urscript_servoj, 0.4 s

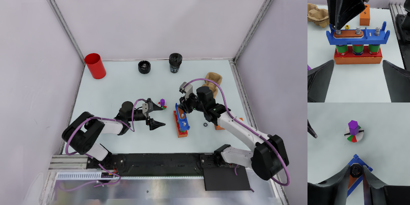R joints 28 66 40 -8 -17 -12, 276 -106 162, 56 64 -53, 75 -66 1, 23. L joints -37 87 22 61 47 3, 210 0 153, 11 -99 -4, -99 -11 1, 87. Camera -183 30 969, 51 1 -86, 0 -100 -2
servoj([0.4940, 1.1516, 0.7065, -0.1461, -0.2945, -0.2007]) # right
rq_move(187) # right
servoj([-0.6413, 1.5245, 0.3849, 1.0569, 0.8268, 0.0462]) # left
rq_move(3) # left

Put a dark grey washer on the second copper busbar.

servoj([0.4879, 1.1728, 0.7027, -0.1447, -0.3061, -0.2082]) # right
rq_move(225) # right
rq_move(1) # left
